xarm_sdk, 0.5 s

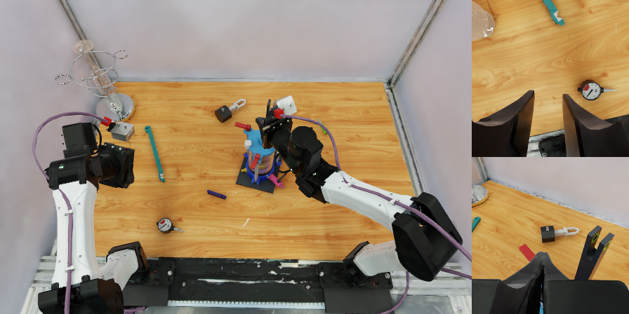R 362 -36 259, 86 50 -1, 50 -86 -1, 0. L 217 325 202, 56 -15 -82, -26 -97 1, 26. Camera -163 7 962, 50 3 -86, 2 -100 -2
right.set_servo_cartesian([362.2, -36.0, 258.9, -136.2, -89.1, -13.7])
right.set_gripper_position(0)
left.set_servo_cartesian([217.2, 324.7, 202.5, 179.6, -35.3, -14.8])
left.set_gripper_position(237)

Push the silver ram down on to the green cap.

right.set_servo_cartesian([358.7, -39.1, 242.9, -178.5, -86.9, 28.6])
left.set_servo_cartesian([217.1, 325.1, 202.4, 179.8, -35.3, -14.8])
left.set_gripper_position(234)
